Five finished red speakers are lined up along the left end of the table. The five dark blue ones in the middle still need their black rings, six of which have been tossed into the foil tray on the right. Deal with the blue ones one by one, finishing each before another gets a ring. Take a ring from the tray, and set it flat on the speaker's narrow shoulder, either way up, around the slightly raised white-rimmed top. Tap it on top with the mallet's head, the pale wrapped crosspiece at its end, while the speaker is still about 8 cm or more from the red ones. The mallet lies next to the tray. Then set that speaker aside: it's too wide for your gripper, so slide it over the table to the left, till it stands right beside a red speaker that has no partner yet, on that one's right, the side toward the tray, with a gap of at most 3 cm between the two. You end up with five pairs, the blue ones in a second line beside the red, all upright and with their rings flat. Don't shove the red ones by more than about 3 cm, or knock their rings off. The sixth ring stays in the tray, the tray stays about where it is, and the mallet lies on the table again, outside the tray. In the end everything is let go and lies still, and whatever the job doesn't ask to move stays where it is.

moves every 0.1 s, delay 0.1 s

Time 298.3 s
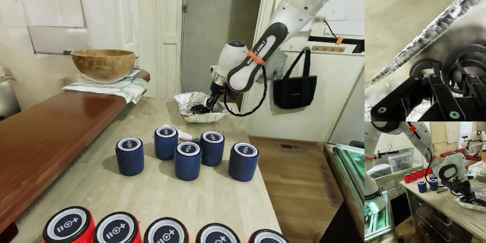C526 R537597481485593533447520418022e608467394

R497499503503498501500
R498500503
R499501501
hold
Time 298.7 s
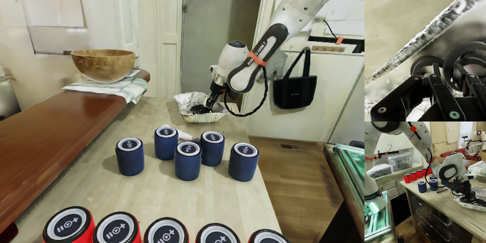C526 R537597482483592535449522417022e608468394

hold
hold
hold
R500499500499502500478
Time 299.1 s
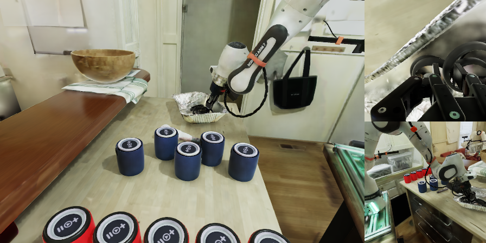C526 R536597482483592535449522417022e607468394

R501499500499501500478
R501499500499501500482
R501499500499501500492
R501499500499501500494
